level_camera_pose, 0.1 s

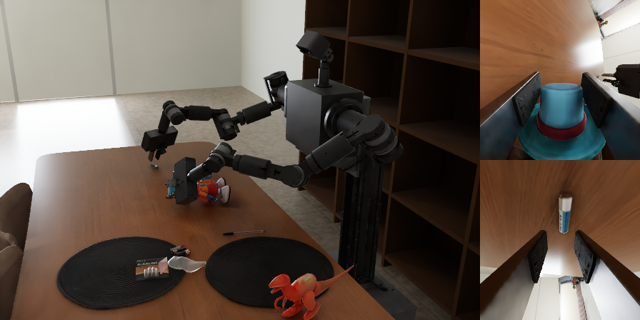R -403 796 2216, -33 89 32, -72 -1 -70, 30. L -270 771 1769, -60 56 57, -9 -75 65, 45. Camera 845, 0 34 94, 100 0 0
R399699804467589532428499430030 L433693692440556557491425565045

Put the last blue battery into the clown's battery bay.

R399699803467589531429498430030 L433693692440556557491425566038
